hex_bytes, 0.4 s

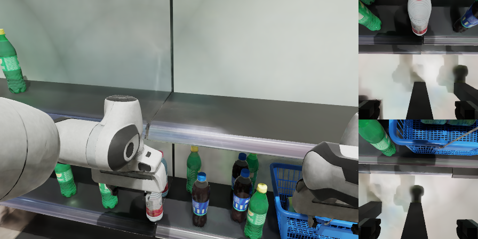R 361 467 376, 0 100 -1, 98 0 -21, 78. L -137 479 489, -2 100 -2, 98 2 -21, 78. Camera 774, 0 45 89, 100 0 0

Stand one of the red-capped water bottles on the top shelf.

8008008008008008000008FC8038737F592C7FC35B
